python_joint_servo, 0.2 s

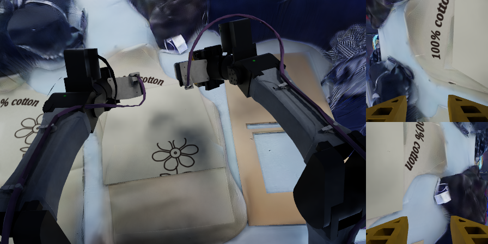R joints 11 126 113 -27 -21 -87, 579 -53 194, 63 49 -60, 65 9 76, 35. L joints -5 113 94 -21 0 82, 555 178 187, 76 -7 -65, -65 -7 -76, 35. Camera 108 37 702, 51 -7 -86, -13 -99 0
right.servo_j([0.201, 2.201, 1.978, -0.474, -0.371, -1.525])
right.gripper.move(0.035)
left.servo_j([-0.091, 1.978, 1.645, -0.373, 0.003, 1.433])
left.gripper.move(0.035)

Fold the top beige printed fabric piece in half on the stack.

finish()
